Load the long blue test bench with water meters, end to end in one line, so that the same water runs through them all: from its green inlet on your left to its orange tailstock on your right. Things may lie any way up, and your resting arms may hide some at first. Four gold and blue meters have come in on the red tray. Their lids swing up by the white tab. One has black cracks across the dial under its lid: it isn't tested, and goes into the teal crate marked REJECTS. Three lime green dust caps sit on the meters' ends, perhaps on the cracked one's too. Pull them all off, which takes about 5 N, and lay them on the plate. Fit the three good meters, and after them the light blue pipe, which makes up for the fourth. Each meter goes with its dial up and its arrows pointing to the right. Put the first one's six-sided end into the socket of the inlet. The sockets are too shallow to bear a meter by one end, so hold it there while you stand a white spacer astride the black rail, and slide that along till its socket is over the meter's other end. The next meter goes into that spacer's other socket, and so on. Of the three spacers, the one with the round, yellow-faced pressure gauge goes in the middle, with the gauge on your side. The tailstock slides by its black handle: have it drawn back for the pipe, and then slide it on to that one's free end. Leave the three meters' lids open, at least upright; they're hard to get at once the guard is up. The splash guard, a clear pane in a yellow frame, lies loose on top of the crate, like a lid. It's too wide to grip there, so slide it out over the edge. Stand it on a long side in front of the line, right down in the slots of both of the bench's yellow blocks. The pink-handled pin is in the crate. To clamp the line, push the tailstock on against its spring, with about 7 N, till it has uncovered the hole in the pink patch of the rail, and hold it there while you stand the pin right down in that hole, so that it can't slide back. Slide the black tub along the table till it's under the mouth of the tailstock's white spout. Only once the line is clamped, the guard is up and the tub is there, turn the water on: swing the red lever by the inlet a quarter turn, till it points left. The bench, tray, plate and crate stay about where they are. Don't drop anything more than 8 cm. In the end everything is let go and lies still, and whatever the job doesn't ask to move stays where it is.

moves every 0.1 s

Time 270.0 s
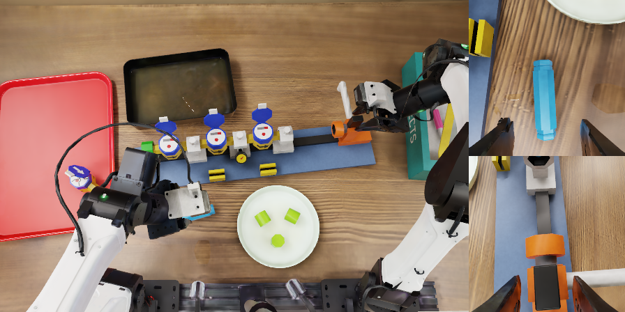C572 R564701335436577498496500600037 L473707286545589512525501403046

L493503502498496508500
L494501502500497506500
L496500501500498504500
L496500501500498504500
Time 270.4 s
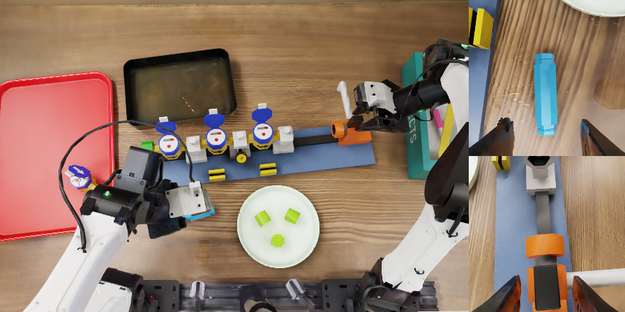C572 R564701335436577498496500600037 L472708286540591511527500404046

L497500501500498503500
L497500501
hold
hold
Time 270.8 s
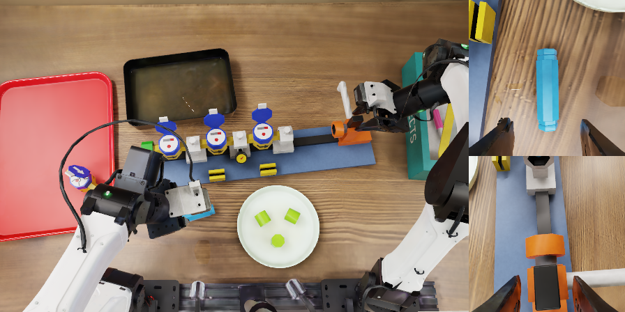C572 R564701335436577498496500600037 L471708286538592512529501404046

hold
hold
hold
L502514497499501500500
L504528495498501500500
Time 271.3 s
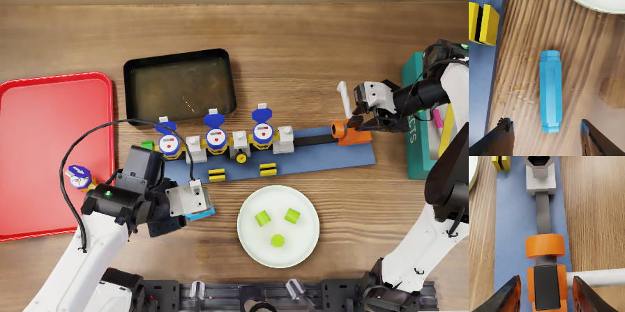C572 R564701335436577498496500600037 L472708288538591514528503404046

L503539490496500501500
L499537482492499502500
L499532485494499502500
L501529490496499501500
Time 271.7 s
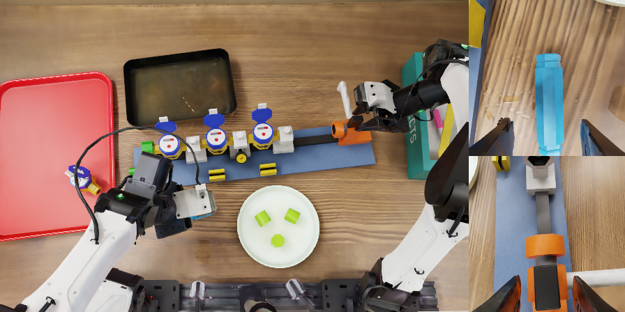C572 R564701335436577498496500600037 L473717287538591513528502404046

L500529489495500502500
L499527487494499502500
L498520488495499502500
L499516491496499501500
